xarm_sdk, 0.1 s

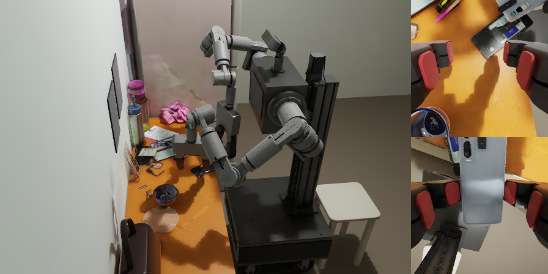R 228 -58 44, 7 -1 -100, 31 -95 3, 59. L 400 69 74, -5 -45 -89, -98 20 -5, 106. Camera 493 1561 1273, -8 -82 -56, -99 10 0
right.set_servo_cartesian([228.3, -58.3, 43.9, 178.1, -3.6, 18.2])
right.set_gripper_position(472)
left.set_servo_cartesian([399.5, 69.3, 74.2, -177.0, -27.1, -103.1])
left.set_gripper_position(850)

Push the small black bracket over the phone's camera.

right.set_servo_cartesian([233.2, -47.8, 43.8, 178.3, -3.0, 20.2])
right.set_gripper_position(384)
left.set_servo_cartesian([399.5, 69.3, 74.2, -177.1, -27.0, -103.2])
left.set_gripper_position(848)
